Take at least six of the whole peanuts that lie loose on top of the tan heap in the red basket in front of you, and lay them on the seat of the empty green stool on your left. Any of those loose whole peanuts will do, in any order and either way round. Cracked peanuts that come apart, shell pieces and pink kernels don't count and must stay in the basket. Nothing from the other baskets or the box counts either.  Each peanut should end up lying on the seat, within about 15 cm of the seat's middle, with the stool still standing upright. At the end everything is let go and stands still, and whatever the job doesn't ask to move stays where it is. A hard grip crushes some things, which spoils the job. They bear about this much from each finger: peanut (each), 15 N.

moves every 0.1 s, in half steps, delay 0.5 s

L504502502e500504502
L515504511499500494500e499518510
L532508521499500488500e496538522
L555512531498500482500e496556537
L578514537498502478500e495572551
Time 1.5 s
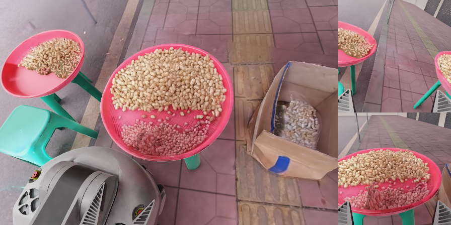C561 R455610257529538588595498470119e388566109 L333613294528541587594471483119e297564136

L601514542496506476500e496584565
L621514546494510477500e498594583
L641508546494514478500e500596600
L659504541492520483500e503594616
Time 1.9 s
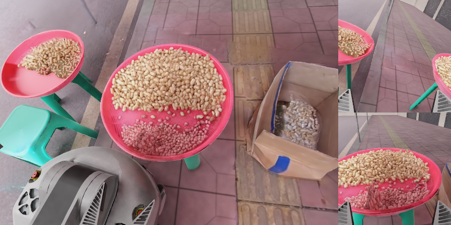C561 R455610257529538588595498470119e388566109 L337614297530539587592465483119e296570139

L670500533493526487500e507590632
L674498527495530492500e508580646
L669496520496532502500e512566658
L658498511499534510500e515552667
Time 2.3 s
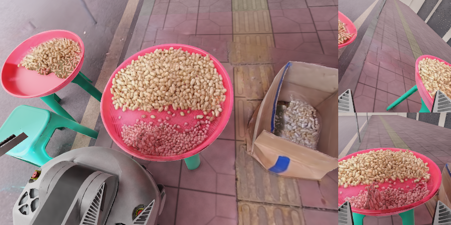C561 R455610257529538588595498470119e388566109 L355617303539537584586452482119e296583150

L639498508504534518500e517534669
L616504511507532525500e517516669
L590508515509530531500e519500669
L561510526513526535500e516484661
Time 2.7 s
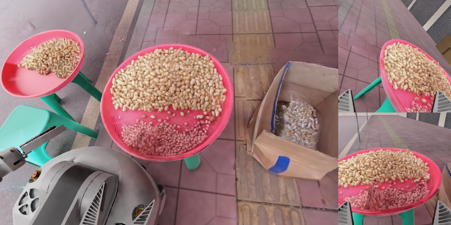C561 R455610257529538588595498470119e388566109 L392619309558538572576441471119e297601178

L536510537516522539500e515470649
L515508547518518538500e513460635
L497502555520514536500e512454619
L484498558519510534500e508452602
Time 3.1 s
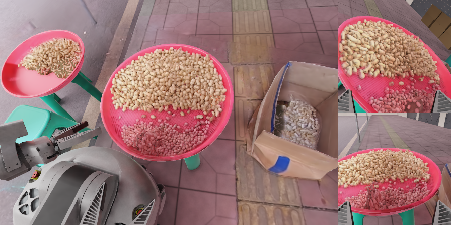C561 R455610257529538588595498470119e388566109 L419621308567547557574451453119e300607209

L478494558517508530500e508454586
L477490553514506525500e507460568
L482490540510504519500e505468548
L488494525507502511500e503480530
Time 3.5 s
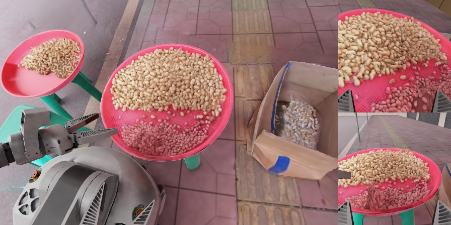C561 R455610257529538588595498470119e388566109 L426624313562558552575475439119e303602237

L493496513e499492512
L496500504
hold
hold
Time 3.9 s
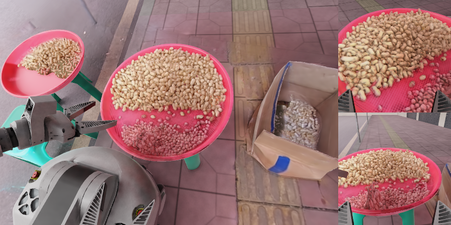C561 R455610257529538588595498470119e388566109 L423624322554564555575494434119e305595251

hold
hold
hold
hold
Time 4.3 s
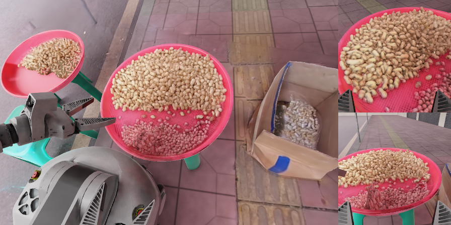C561 R455610257529538588595498470119e388566109 L422623325551564557574500433119e304592255

hold
L509512511498514502460
L520522522498530502460
L516524541500534504460e440404582
L513520547502534504463e452394581
L508512560504532502471
L511510555502532502494
L517512551500534502500
L521508550502534502500
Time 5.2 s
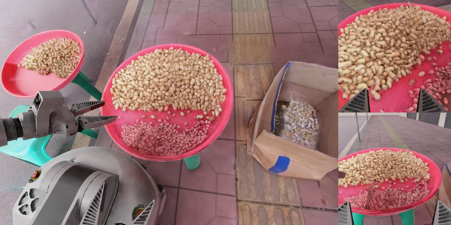C561 R455610257529538588595498470119e388566109 L426628325559566547563499422070e300585262

L523504550502534500500
L529506545502536500500
L530506543502536500500
L534504541500536500500
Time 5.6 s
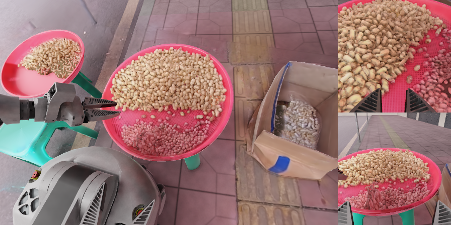C561 R455610257529538588595498470119e388566109 L429635330567568530541500409036e296567274

L527494527500520498500
L531494513502506496500
L528510501
L526518497
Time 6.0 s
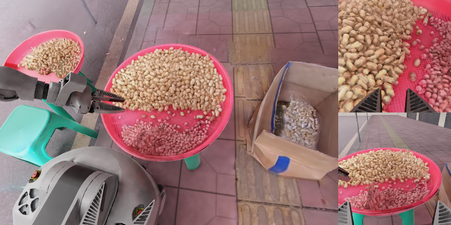C561 R455610257529538588595498470119e388566109 L432640337570570511516500401036e305555282

L520512496
L518510496
L514510497
L514508497
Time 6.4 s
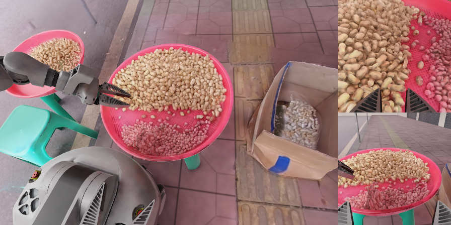C561 R455610257529538588595498470119e388566109 L437642342571570503504500400036e318550285

L514506497
L514506497
L514506497
L510504499
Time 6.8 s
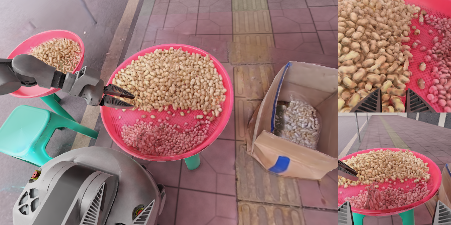C561 R455610257529538588595498470119e388566109 L440644342572570503504500400036e323551284

L508502499
L506500499
L504498498
L504498498
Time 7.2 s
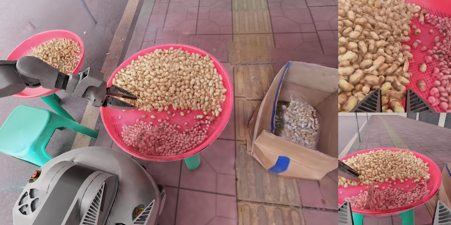C561 R455610257529538588595498470119e388566109 L442646342572570503504499400036e326551284

L504498498
hold
hold
L502500500502500500491
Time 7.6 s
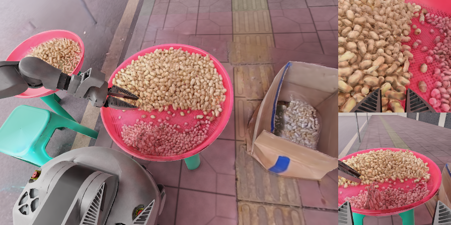C561 R455610257529538588595498470119e388566109 L442647342572570503504499400036e327551283

L502500500502500500491
hold
hold
hold
hold
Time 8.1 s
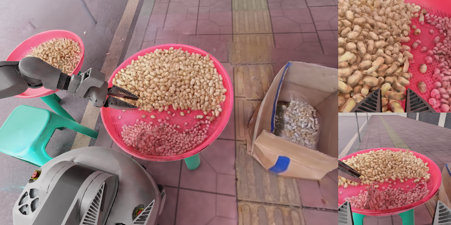C561 R455610257529538588595498470119e388566109 L443646342572570503504500400034e327551283

L498496500
L500492500
L498482500
L498470500
L488446505500484498500
L478426506500468498500
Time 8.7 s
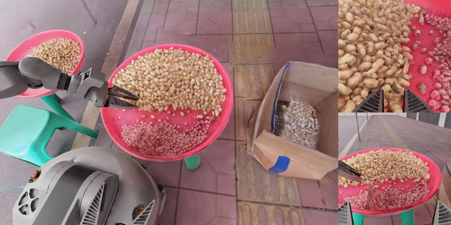C561 R455610257529538588595498470119e388566109 L443646342572569503504500400030e327551283

L462430500498462502500
L459438496496462502500
L475468492498480502500
L489500487
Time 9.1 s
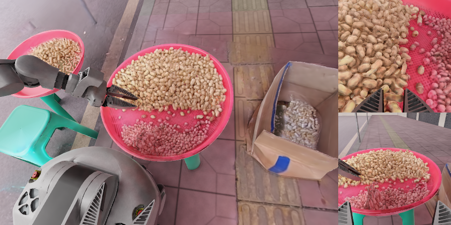C561 R455610257529538588595498470119e388566109 L443642342572570505506501400030e322551284

L497504494
hold
hold
hold
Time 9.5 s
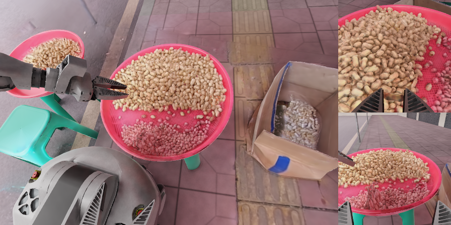C561 R455610257529538588595498470119e388566109 L438627344569569522530501405030e308553283

L498498502498498498500e498504498
L494494519498492496500e496510496
L484488542499482492500e491518491
L470488561499474490500e485528487
L451490577497468488500e480536482
L427498592495460488500e478544476
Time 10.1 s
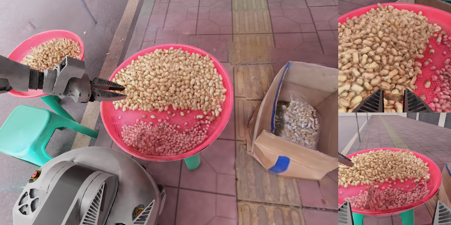C561 R455610257529538588595498470119e388566109 L437628343568570522531501405030e307555283

L395514601491452489500e473550471
L363534602489448491500e468554463
L329554599487442493500e464558457
L296574587483438496500e461560450
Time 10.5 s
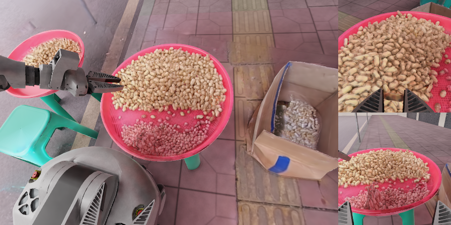C561 R455610257529538588595498470119e388566109 L432624354569565532544498410030e304558281

L263594566480436498500e458560442
L238614538478436500500e455558436
L221628507476436504500e453554430
L212634474475436507500e455550428
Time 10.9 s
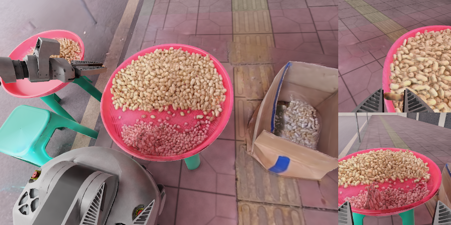C561 R455610257529538588595498470119e388566109 L409623376559562553572491431030e298568275

L213634440473438509500e457546426
L222630411473442509500e460540426
L244618391475448511500e463532427
L271602380475454511500e467526433
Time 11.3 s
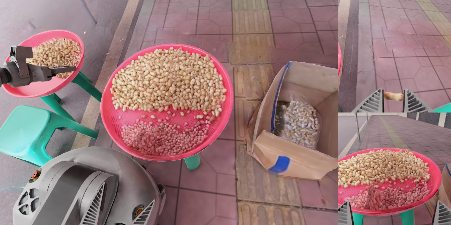C561 R455610257529538588595498470119e388566109 L358639391532568567595483472029e289579263

L305584381477460508500e474520442
L345564393481468508500e479514452
L391548414486478505500e484510461
L436530444492486503500e489506475
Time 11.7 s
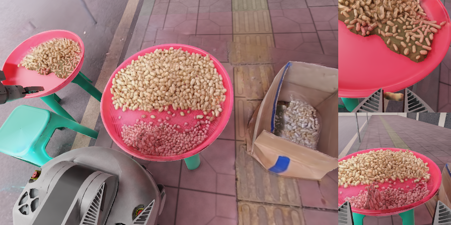C561 R455610257529538588595498470119e388566109 L300661381499579561598488517029e280587250

L475516474496494500500e497504488
L495504492
hold
hold
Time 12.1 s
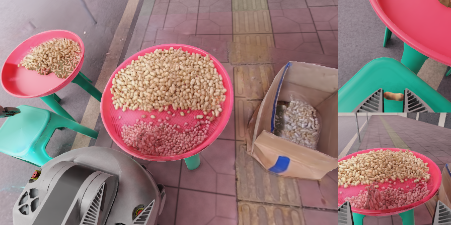C561 R455610257529538588595498470119e388566109 L263675360479586547590498543029e275590239

hold
hold
hold
hold
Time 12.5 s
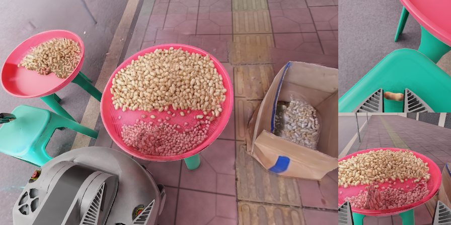C561 R455610257529538588595498470119e388566109 L257678355477587544588500547029e274591236

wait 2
L500496502500500500510
L500492502500500500510
L502482502500500500507
L506472501
L528458501
L546450501
L557446502
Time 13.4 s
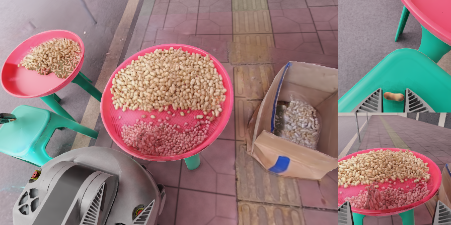C561 R455610257529538588595498470119e388566109 L257678355477587544588500547035e275591236

L559444502e533516509
L539466504e519508506
L515488505
L504498502
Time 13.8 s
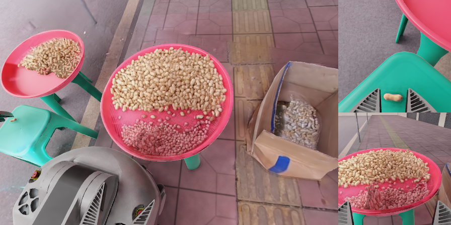C561 R455610257529538588595498470119e388566109 L259671354476587543588501547038e276592237

hold
hold
hold
L513498507502502500500e502500502
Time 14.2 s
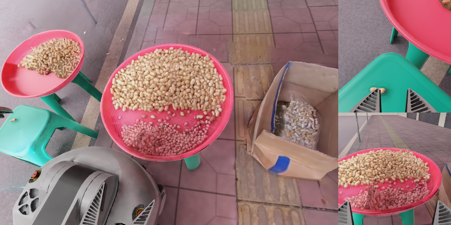C561 R455610257529538588595498470119e388566109 L267663354476587544588500547038e282595238

L549490525504510498500e507498511
L603480550508520497500e514496525
L652466569512530495500e524492536
L697452579513538493500e531488545
L733440577515546492500e538484555
L766428566519552492500e544482556
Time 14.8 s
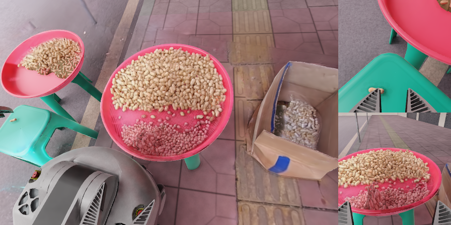C561 R455610257529538588595498470119e388566109 L269663355477587544589500546038e282595239

L786420544522556494500e548478558
L799418515520558494500e552474559
L798418483518560494500e556470557
L789422453518562494500e555468553
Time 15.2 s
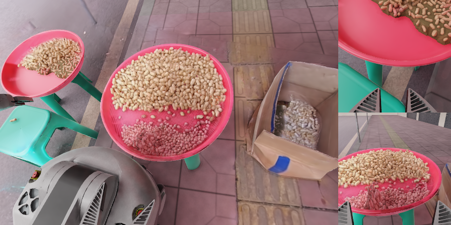C561 R455610257529538588595498470119e388566109 L303657368492584554597495523038e287593246

L770432425518560496500e553466547
L742446402516558498500e552466543
L710458389512554501500e550468537
L674472386510550503500e547468531
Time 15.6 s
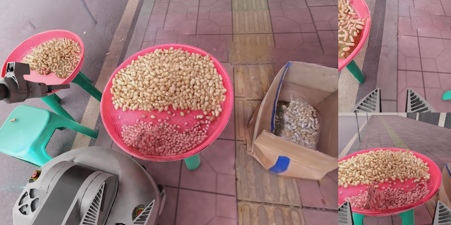C561 R455610257529538588595498470119e388566109 L354645373515578561599491487038e296589256

L640482392508542503500e539472524
L603490407508534503500e530478519
L573494428504526502500e521484512
L542496458502516500500e513490507
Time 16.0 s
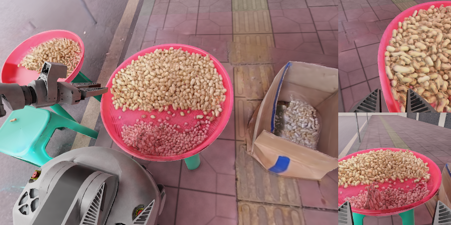C561 R455610257529538588595498470119e388566109 L415634354545571554580494441038e307583266

L517498484e504496504
L506500497
hold
hold
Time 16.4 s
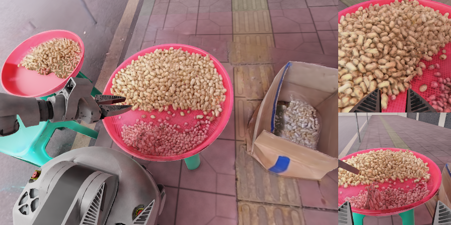C561 R455610257529538588595498470119e388566109 L439632334556570544562499422038e315578270

hold
hold
hold
hold
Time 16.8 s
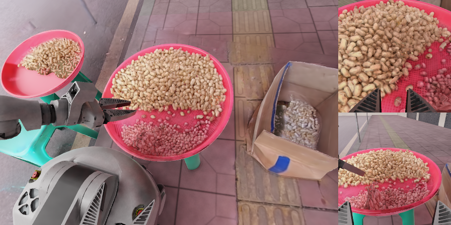C561 R455610257529538588595498470119e388566109 L444632328559570540557500418038e316577271

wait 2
L511512507500484500492
L521522512500468500492
L532530503498462498500
L536532500498462498500
L534532503498462498500e582516456
L534532503498462498500
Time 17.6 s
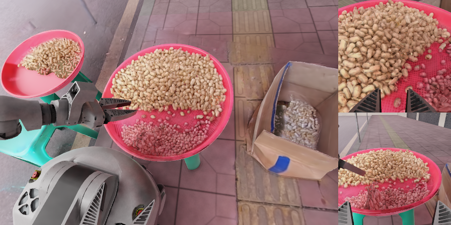C561 R455610257529538588595498470119e388566109 L444632329558570542558500419037e318577270

L532530503498464498500
L530524499498470498500
L526518499498476500500
L516506498498486500500
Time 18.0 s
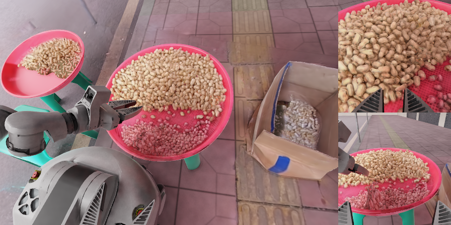C561 R455610257529538588595498470119e388566109 L449637333545569556577501437029e331583262

L510502503
L505506510
L503508510
L503506508
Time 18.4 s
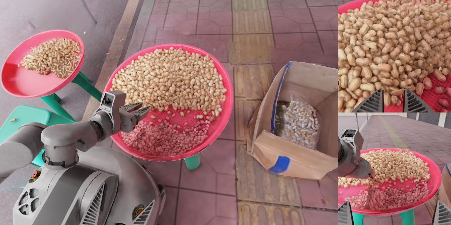C561 R455610257529538588595498470119e388566109 L454643335531570565590501457029e345582256

L505506508
L505508508
L505506508
L502504504
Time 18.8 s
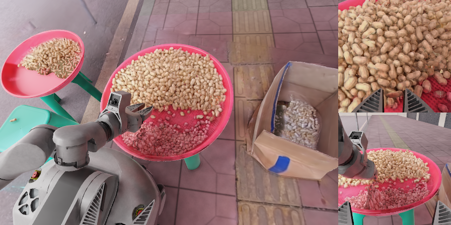C561 R455610257529538588595498470119e388566109 L455644336528570566592500460029e350579256

hold
hold
hold
hold
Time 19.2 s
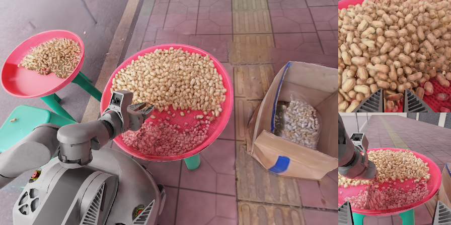C561 R455610257529538588595498470119e388566109 L456646338528570566592500461029e351578257

L502500500500500500491
L502500500500500500491
L500500500500500500495
hold
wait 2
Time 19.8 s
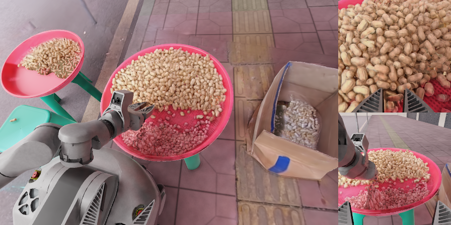C561 R455610257529538588595498470119e388566109 L456646338528570566592500461027e351577257

L500496498
L500492498
L496482498
L490478499
L468456499500516500500
L446440499500532500500
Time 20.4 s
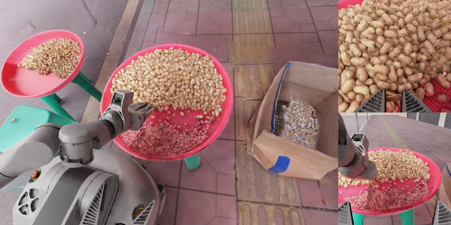C561 R455610257529538588595498470119e388566109 L456646338528570566592500461023e351577257

L426434505500538502500
L422436506500538502500
L450462505500524502500
L475488509502508504500
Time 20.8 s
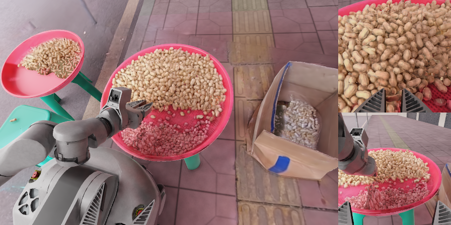C561 R455610257529538588595498470119e388566109 L456640338530569566591500458023e348578258

hold
hold
hold
hold
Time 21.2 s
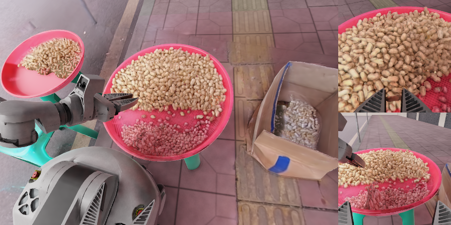C561 R455610257529538588595498470119e388566109 L445628338545570556579499438023e331582264

L496498504500498498500e500502498
L480496524497490494500e495508494
L453494553497480490500e489516487
L423496580497470488500e482524482
L395504595495464486500e477530474
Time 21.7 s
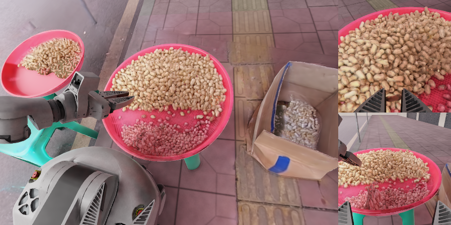C561 R455610257529538588595498470119e388566109 L443627338545570556577500437023e329582265

L360518604492456485500e473536467
L322538606490448485500e470542457
L283560598491444489500e465546449
L248580577489440491500e462546443
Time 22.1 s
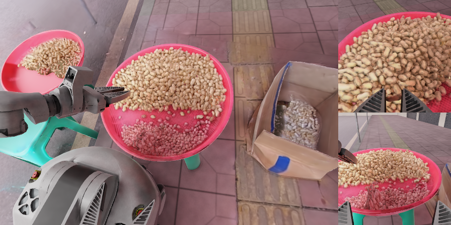C561 R455610257529538588595498470119e388566109 L437626346543568559583496444023e327584263

L218600550487438495500e461546435
L194616518486436499500e463544431
L186626479486438503500e465540427
L189624442485440508500e466536425
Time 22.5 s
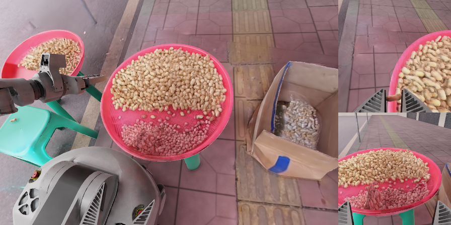C561 R455610257529538588595498470119e388566109 L404629368529568568595485474023e321591257

L202618411485444510500e471530427
L228604390485450512500e473524430
L263588379485456512500e478520438
L306566387487464511500e483514447
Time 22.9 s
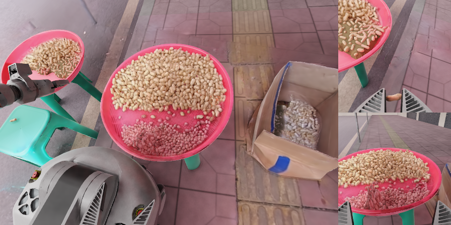C561 R455610257529538588595498470119e388566109 L345648378500573569597482519023e313599245

L358546407491474511500e488510459
L416526440495484507500e493506475
L465512473498494502500e497502488
L487504491
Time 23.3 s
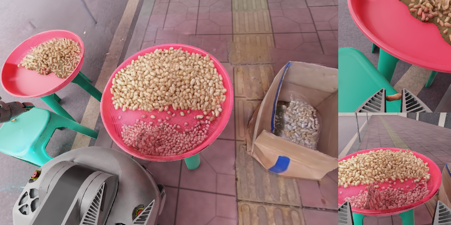C561 R455610257529538588595498470119e388566109 L286670361471578555583492555023e308605232

L493502495
L491502495
L491502495
L493502495
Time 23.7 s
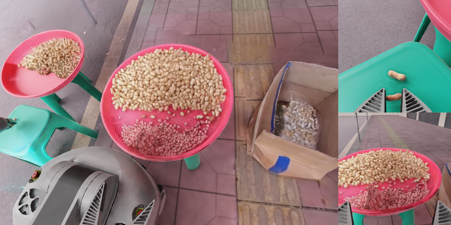C561 R455610257529538588595498470119e388566109 L263677346459579545574500567023e305606225

L496502496
hold
hold
hold
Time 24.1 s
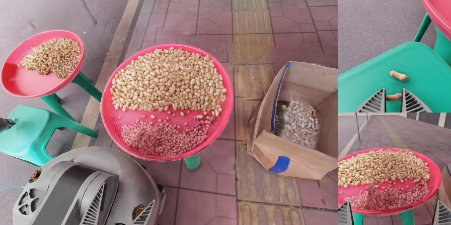C561 R455610257529538588595498470119e388566109 L262678346459579546574499567023e305606224

hold
L500496500500500500509
L500492500500500500509
L502482500500500500506
L504474500
L522462502
